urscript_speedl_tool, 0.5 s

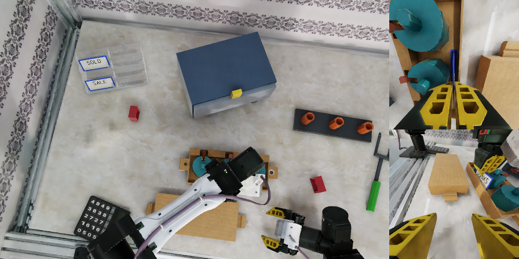R 203 895 -52, -84 48 25, 24 -8 97, 58. L 88 888 66, 13 99 4, -9 6 -99, 1. Camera 946, 0 97 24, 100 0 0

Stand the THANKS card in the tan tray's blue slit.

speedl(in_tool([0.000, 0.000, 0.000, 0.00, 0.00, 0.00]), a=5) # right
rq_move(99) # right
speedl(in_tool([0.003, -0.001, 0.001, 0.00, 0.02, 0.01]), a=5) # left
rq_move(218) # left
